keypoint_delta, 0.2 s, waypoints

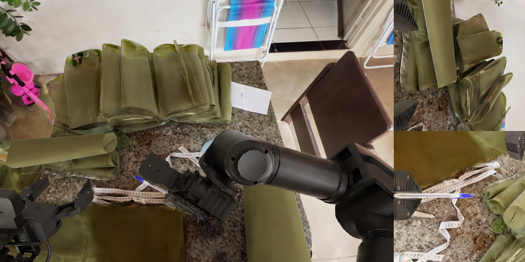R -66 633 158, -36 91 19, 45 0 89, 8. L -340 612 197, 3 55 84, 100 2 -5, 108. Camera 754, 1 87 49, 100 -1 0

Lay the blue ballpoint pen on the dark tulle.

R471509461500500493488501481
